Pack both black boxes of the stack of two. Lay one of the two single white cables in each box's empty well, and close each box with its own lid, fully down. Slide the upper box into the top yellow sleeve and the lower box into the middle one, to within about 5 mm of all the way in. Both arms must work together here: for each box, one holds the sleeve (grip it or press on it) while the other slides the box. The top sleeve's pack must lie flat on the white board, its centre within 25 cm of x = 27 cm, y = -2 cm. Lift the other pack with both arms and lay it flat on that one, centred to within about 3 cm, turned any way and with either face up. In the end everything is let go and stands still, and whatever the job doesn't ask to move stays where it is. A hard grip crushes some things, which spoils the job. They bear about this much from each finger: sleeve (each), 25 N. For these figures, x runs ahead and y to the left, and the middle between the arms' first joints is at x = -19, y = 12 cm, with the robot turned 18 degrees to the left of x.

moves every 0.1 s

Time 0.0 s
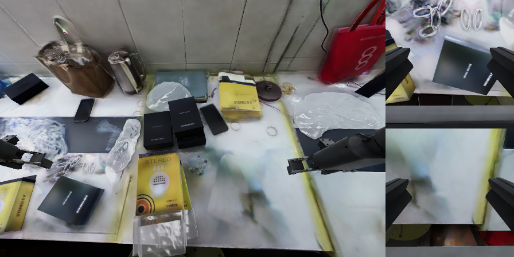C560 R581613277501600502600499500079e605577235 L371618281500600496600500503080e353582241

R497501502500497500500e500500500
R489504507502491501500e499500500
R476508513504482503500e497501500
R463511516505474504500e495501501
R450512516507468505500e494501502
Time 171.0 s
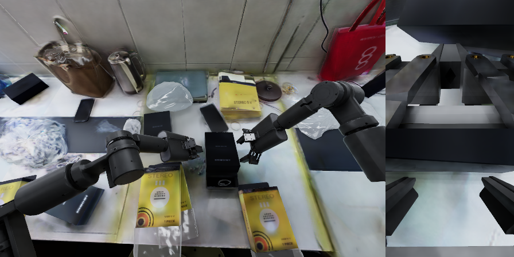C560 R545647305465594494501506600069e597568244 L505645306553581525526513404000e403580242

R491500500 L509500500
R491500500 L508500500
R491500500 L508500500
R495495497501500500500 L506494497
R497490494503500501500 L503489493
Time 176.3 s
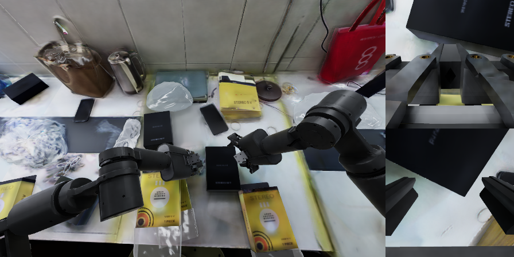C560 R538639301486596523445473579069e603573238 L504639290543588522527511404000e407582239

R487495518505477490500e478492515
R487494517505477490500e479491514
R489494515504479490500e480491513
R490494513504481491500e481491511
R491494512503483492500e484492509
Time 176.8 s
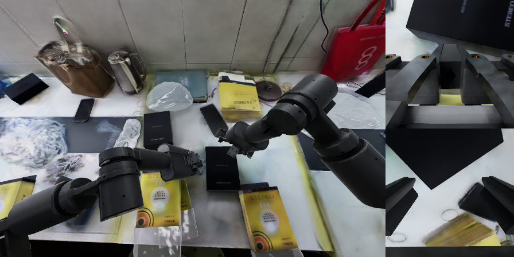C560 R533636309494596526415481549069e593569244 L504639290543588522527511404000e407582239

R493495510502486493500e486493508
R495496507502490494500e489495506
R497497504501494497500e494497503
R499499502e498499501
hold
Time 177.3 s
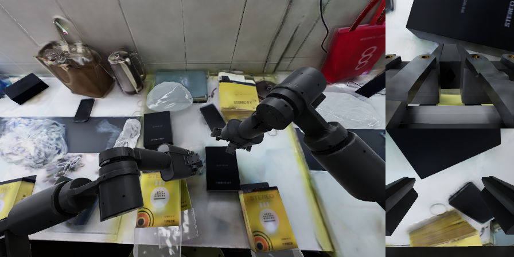C560 R532635311497596527408487537069e589567247 L504639290543588522527511404000e407582239

hold
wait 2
R498502502501497498500e497501500
R494508508502490496500e492501501
R490515514504482493500e487502501
R488518517505478491500e485503501
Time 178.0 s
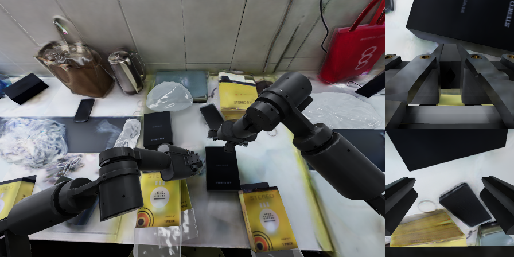C560 R529639316499595531402493518069e586567247 L504639290543588522527511404000e407582239

R489516515504479491500e485503501
R492511510502487494500e489502500
R496505504501495498500e496501500
hold
hold
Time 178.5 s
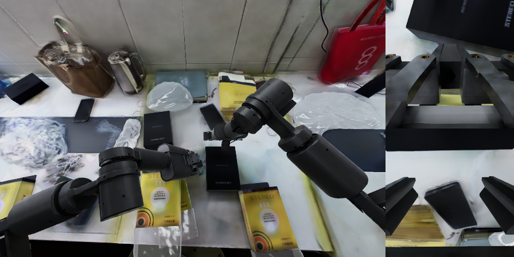C560 R526642320500594534400500501069e581568247 L504639290543588522527511404000e407582239

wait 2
R500505499 L500494500
R500511497 L500488500
R500514496 L501486500
R500514497 L500486501
R500513497 L500485501
